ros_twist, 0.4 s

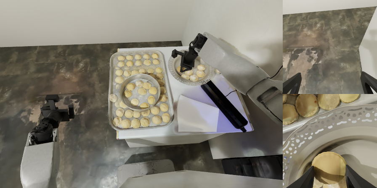R 674 -267 116, 1 21 -98, 94 -34 -6, 45. L 477 414 145, 80 7 -60, -2 -99 -13, 89. Base. Head -6 63. Camera 166 52 814, 45 -6 -89, -11 -99 1

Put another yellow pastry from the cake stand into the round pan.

right_twist: {linear: {x: -0.020, y: 0.041, z: 0.060}, angular: {x: 0.01, y: -0.01, z: 0.04}}
right_gripper: {position: 0.043}
left_twist: {linear: {x: 0.000, y: 0.000, z: 0.000}, angular: {x: 0.00, y: 0.00, z: 0.00}}
left_gripper: {position: 0.089}
cmd_vel: {linear: {x: 0.000, y: 0.000}, angular: {z: 0.000}}
head: {pan: 0.00, tilt: 0.00}
